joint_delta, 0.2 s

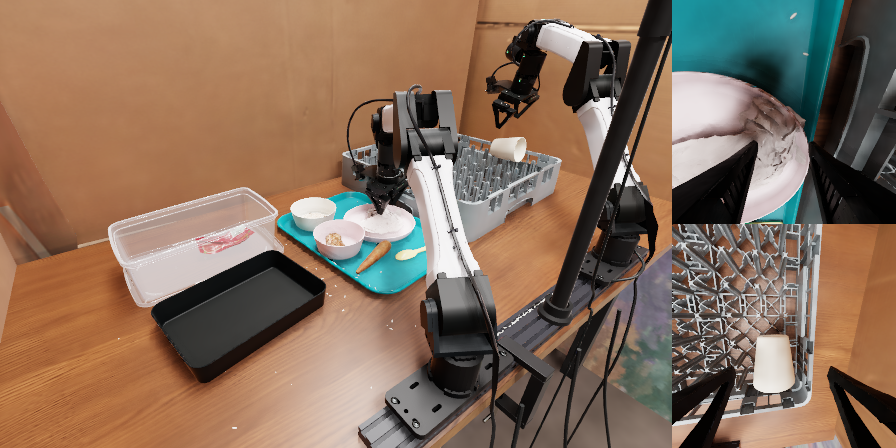R joints -30 132 143 -87 0 -34, 430 -493 209, 23 -14 -96, 7 -99 16, 93. L joints -31 145 128 -63 3 -44, 454 -31 38, 12 -14 -98, 19 -97 16, 53. Camera -173 564 475, 72 -49 -50, -57 -82 -1

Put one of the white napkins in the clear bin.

R500500500500500500501 L499508513476497514501
